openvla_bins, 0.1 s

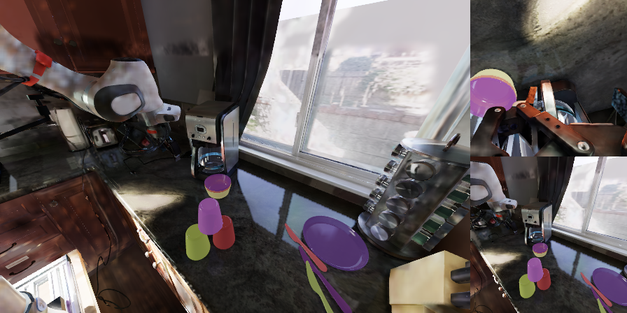R -262 -5 645, 4 71 70, -78 -42 47, 87. Camera 504, 0 -88 -48

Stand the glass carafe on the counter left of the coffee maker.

131 126 129 131 130 123 253
